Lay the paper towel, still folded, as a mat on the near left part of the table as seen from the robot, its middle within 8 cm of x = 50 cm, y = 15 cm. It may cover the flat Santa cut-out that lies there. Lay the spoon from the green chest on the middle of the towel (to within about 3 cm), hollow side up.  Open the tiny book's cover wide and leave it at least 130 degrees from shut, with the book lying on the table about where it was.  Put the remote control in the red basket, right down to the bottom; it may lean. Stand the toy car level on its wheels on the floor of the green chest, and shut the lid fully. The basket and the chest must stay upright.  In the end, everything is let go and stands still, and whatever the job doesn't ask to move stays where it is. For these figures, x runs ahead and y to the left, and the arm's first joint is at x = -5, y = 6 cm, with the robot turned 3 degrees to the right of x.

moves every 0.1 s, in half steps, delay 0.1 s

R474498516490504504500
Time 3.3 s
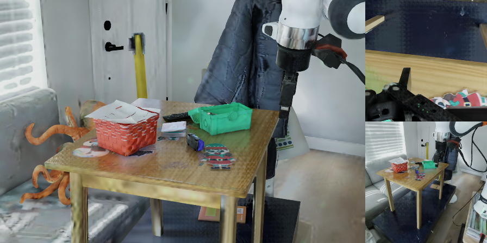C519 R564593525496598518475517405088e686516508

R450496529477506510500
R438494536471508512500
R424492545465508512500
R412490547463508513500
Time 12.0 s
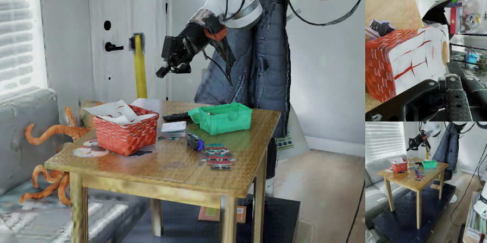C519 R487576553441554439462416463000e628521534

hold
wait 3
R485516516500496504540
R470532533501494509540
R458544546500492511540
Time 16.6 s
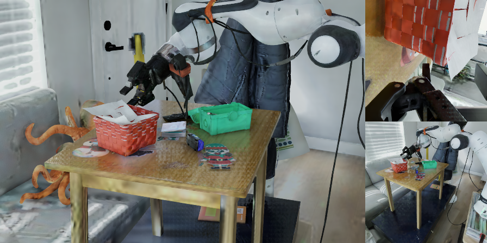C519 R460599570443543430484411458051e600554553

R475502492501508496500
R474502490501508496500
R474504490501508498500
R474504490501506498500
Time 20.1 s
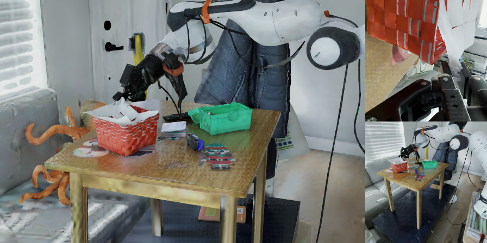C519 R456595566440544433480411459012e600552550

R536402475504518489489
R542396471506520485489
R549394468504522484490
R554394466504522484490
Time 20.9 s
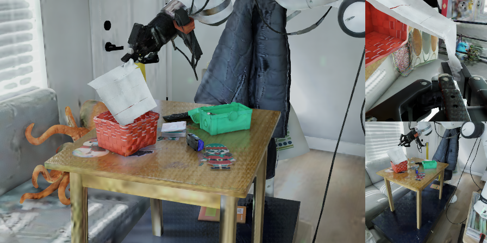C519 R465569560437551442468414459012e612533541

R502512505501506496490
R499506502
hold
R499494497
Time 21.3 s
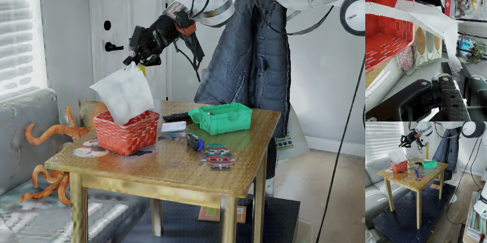C519 R465571560436552444466415460012e613532540

R501492498
R502496501
hold
hold
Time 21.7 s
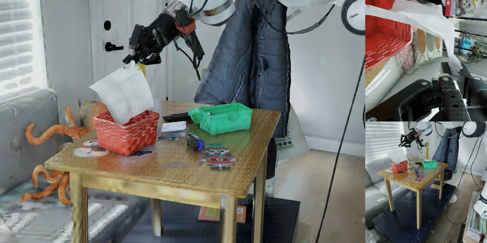C519 R465570560436553444466415459012e613532540

hold
hold
hold
hold
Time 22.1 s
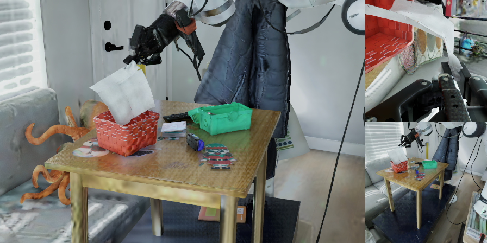C519 R465571560436553444466415460012e614531539

hold
R519468473501502498490
R541438445501506496490
R559442427500508494490
R576456416500510494490
R586480418501512492490
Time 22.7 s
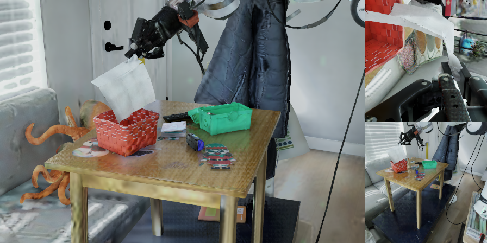C519 R468564554435554446464416460012e618527536

R572500444500508494490
R573516445501508492490
R573524445501510492490
R576530438501512492490
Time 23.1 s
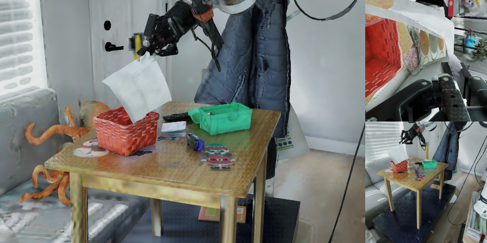C519 R478563544435557450459418461012e631519529

R563520445500508494490
R566518442500508494490
R570518444500508494490
R576520438501510492490
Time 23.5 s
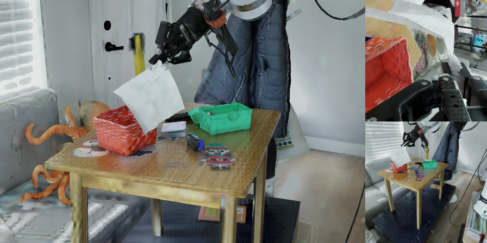C519 R486566536434559453455420462012e640515525

R561516449500508494490
R564514446500510494490
R567516445500510494490
R572520438503510493490
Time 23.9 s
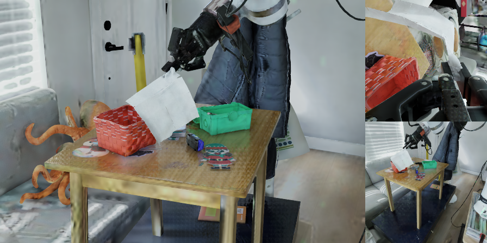C519 R494569528434562456450421463012e649513522

R559514450502508494490
R562512447502508494490
R564514446500510494490
R571518440500512494490
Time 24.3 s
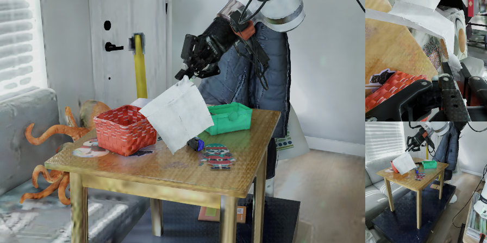C519 R502572520435564459447423464012e657512520

R558514452500510496490
R562516453502510494490
R565522455502510494490
R571526451501512492490
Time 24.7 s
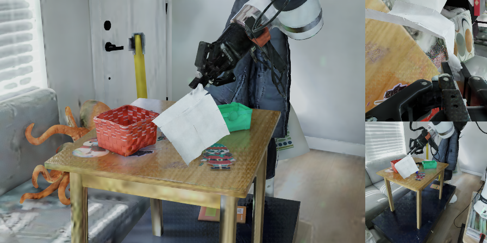C519 R511576512435566463443425466012e667512517

R565542478501512492490
R554554511502510494490
R540554535501508496490
R529560550500508496490
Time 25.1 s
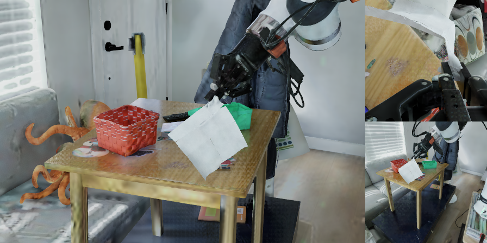C519 R519583510436569468438428468012e673512515

R520560558499506497490
R515552553
R511556554498502499490
R508560555
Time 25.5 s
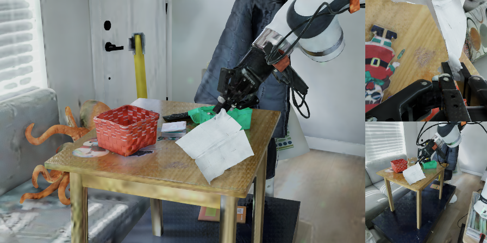C519 R523592518436571470436430470012e673512516

R503554546
R498560549
R496562548
R493554540
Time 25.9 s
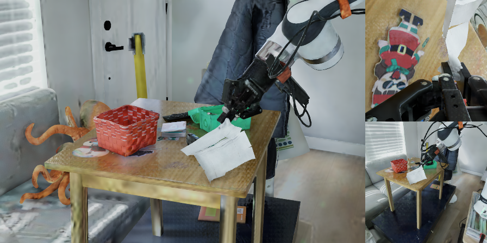C519 R527602527437572470435430470012e671512518

R492554536
R490548530
R488542525
R486532518
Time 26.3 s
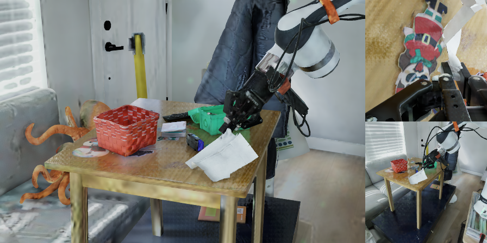C519 R528610532437572470435430470011e667511520

R485526516
R485522511
R485518511
R486518509
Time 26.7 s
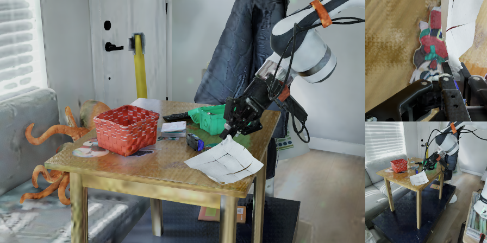C519 R528614534437572470435430470011e664511521

R486516509
R484516509
R484514509
R484508507
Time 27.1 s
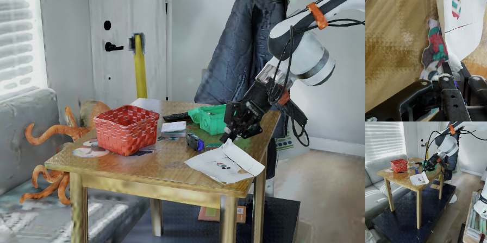C519 R529617534437572470435430470011e662511521

R483504506
R483500504
R481498503
R481496503
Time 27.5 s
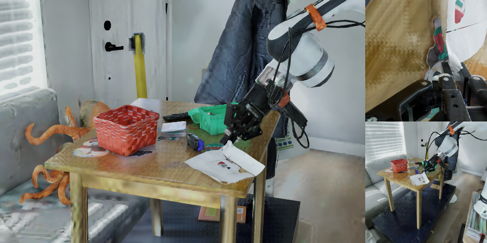C519 R529618535437572470435431470011e662511521

R481496503
R483498504499502502516
R485500505499502502516
R488500504499502502516
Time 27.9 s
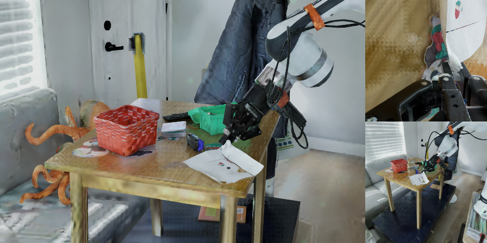C519 R528617535436571470435430470020e661511521

R493500502500500500507
R496500500
hold
hold
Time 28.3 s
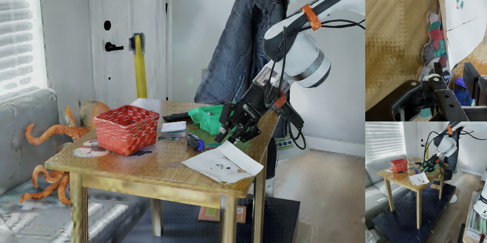C519 R527618535436571470436429471027e659511521

hold
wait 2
R519476527499502497500
R539450554499504497500
R540438567492516488500
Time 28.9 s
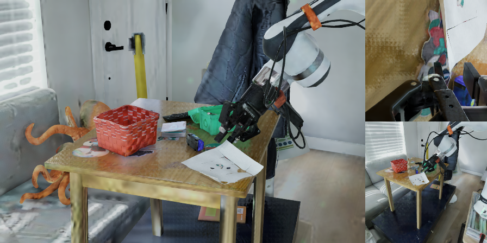C519 R527617538437572472434431470027e661511521

R540430563484526481500
R532434554478534474500
R527442547475538471500
R521450545476538469500
